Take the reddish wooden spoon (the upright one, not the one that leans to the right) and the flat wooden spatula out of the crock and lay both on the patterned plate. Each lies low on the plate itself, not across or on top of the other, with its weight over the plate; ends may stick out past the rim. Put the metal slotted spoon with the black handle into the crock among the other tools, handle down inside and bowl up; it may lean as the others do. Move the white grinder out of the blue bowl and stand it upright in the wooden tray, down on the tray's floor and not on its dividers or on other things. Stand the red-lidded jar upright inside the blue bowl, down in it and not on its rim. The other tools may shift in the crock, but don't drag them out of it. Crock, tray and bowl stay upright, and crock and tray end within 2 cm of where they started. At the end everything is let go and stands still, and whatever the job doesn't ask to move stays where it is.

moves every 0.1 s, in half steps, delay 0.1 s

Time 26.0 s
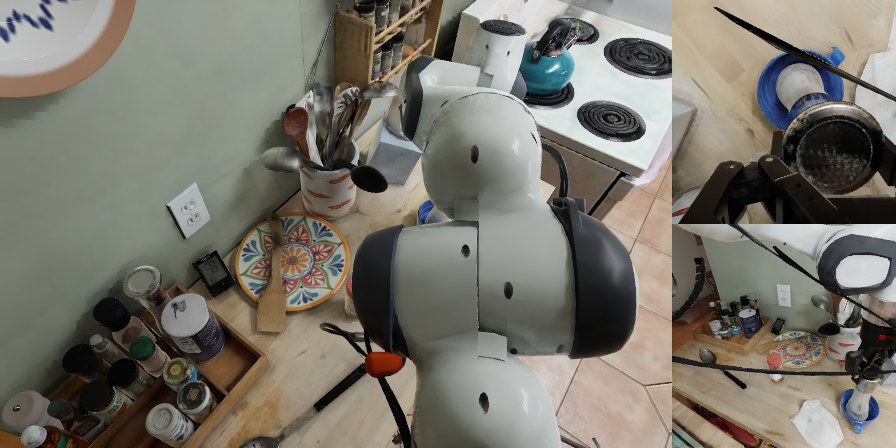C554 R565676408499600500524500403065e534584294

R484352473
R470366447
R443388408
R418406377497502495490
R398420353
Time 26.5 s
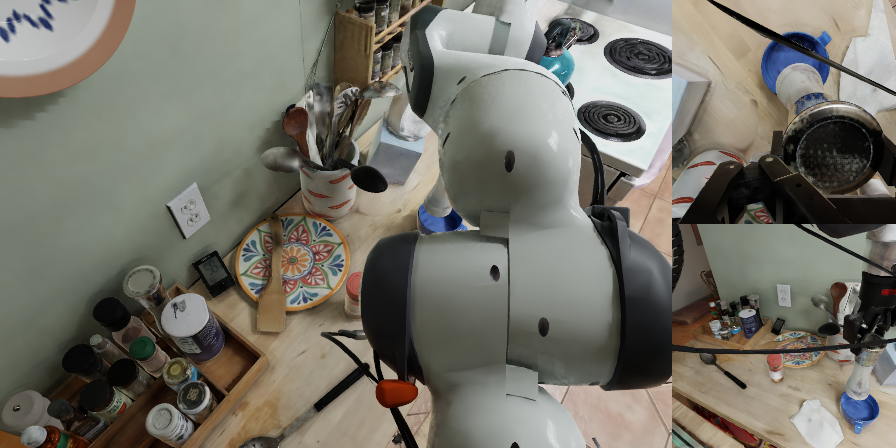C554 R559656402499600501525501403065e535576283

R389428340
R385438341
R384446345
R380458354
R376468364
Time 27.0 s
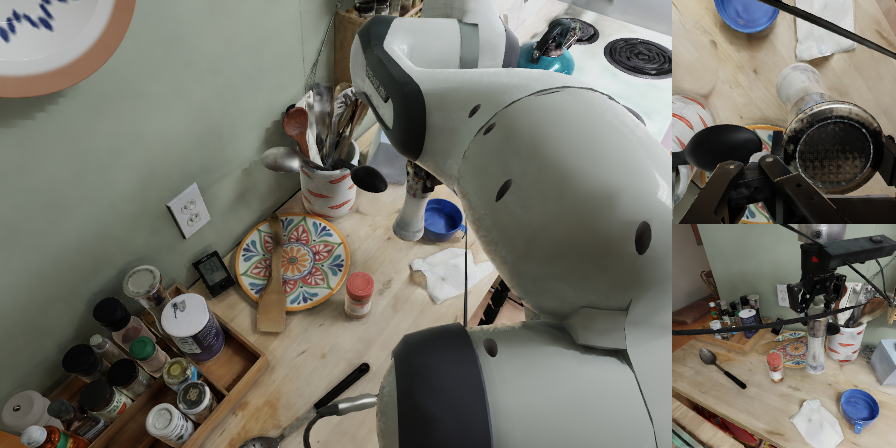C554 R535646377500600498526498403065e538565261

R374478372504504499490
R371484381506504499490
R373492391508504498490
R375498397508504498490
R376506402507504496490
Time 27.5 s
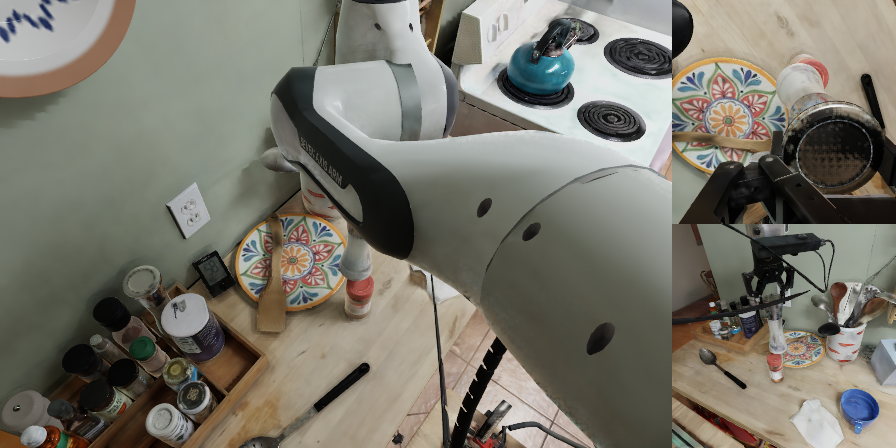C554 R507646355499600497526497404065e543561244

R375512409507504496490
R375522415507504496490
R374528419508506498490
R373536424506506499490
R371538424506506501490
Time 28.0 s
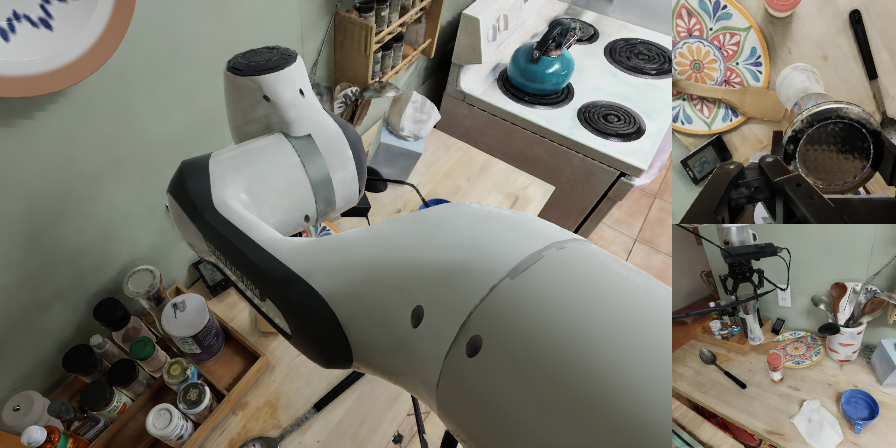C554 R481653336501600498527498404065e543561239

R371538428505506503490
R373538436503506503490
R391532450502506502490
R406528463502506502490
R430516481502506502490
